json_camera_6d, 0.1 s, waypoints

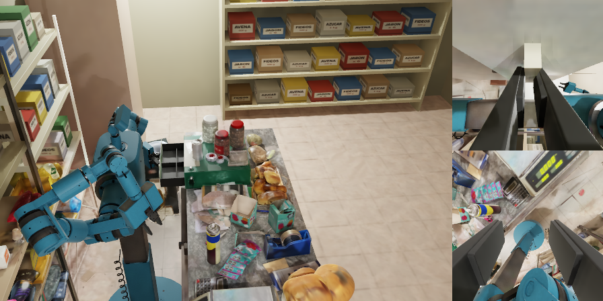R -255 268 1468, 28 76 59, -60 61 -52, 43. L -397 77 2426, 65 44 -62, 0 -81 -58, 8. Camera 1530, 0 -81 -58
{"right": {"position": [-0.255, 0.268, 1.468], "rotation": [0.754, 0.206, -0.623, -0.596, 0.613, -0.519], "gripper": 0.043}, "left": {"position": [-0.397, 0.077, 2.426], "rotation": [0.763, -0.374, 0.527, 0.002, -0.814, -0.581], "gripper": 0.008}}

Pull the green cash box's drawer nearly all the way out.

{"right": {"position": [-0.255, 0.268, 1.468], "rotation": [0.755, 0.207, -0.623, -0.596, 0.613, -0.519], "gripper": 0.043}, "left": {"position": [-0.424, 0.077, 2.424], "rotation": [0.762, -0.368, 0.533, 0.009, -0.817, -0.577], "gripper": 0.000}}
